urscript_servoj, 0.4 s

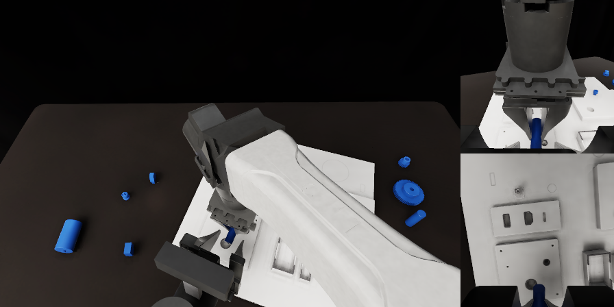R joints 30 121 107 -68 11 54, 359 -38 86, 21 -10 -97, -42 -91 1, 11. L joints -49 101 31 62 -24 -4, 336 -31 81, 90 -40 -14, -40 -91 2, 43. Camera 175 -36 559, 59 0 -80, 0 -100 -1
servoj([0.5301, 2.1165, 1.8667, -1.1909, 0.1990, 0.9487]) # right
rq_move(216) # right
servoj([-0.8544, 1.7712, 0.5447, 1.0761, -0.4264, -0.0779]) # left
rq_move(106) # left

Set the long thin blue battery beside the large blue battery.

rq_move(255) # right
servoj([-0.8414, 1.7780, 0.5422, 1.0821, -0.3996, -0.0605]) # left
rq_move(105) # left
